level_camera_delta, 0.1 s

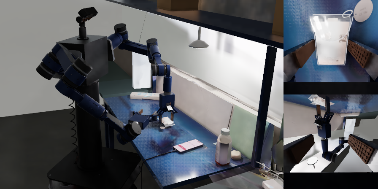R 39 690 1611, 39 0 92, -92 0 39, 74. L 149 820 1762, 0 100 1, -93 0 -37, 68. Camera 843, 0 34 94, 100 0 0

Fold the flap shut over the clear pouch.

R500500500500500500502 L499515499500499500460
